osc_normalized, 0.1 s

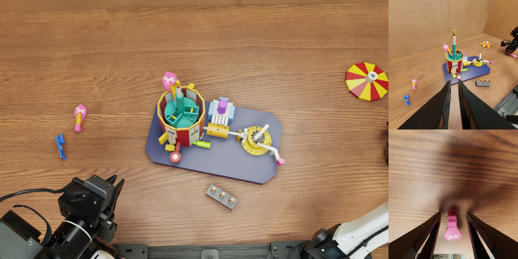R 235 -520 14, -15 -4 -99, 11 -99 2, 46. L 139 179 281, 80 -45 -41, -50 -87 -2, 14. Camera 30 36 886, 33 -1 -94, -2 -100 0

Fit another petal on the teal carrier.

[-0.007, 0.001, 0.003, -0.015, -0.002, 0.003, 0.08, 0.000, 0.000, 0.000, 0.000, 0.000, 0.000, 0.69]
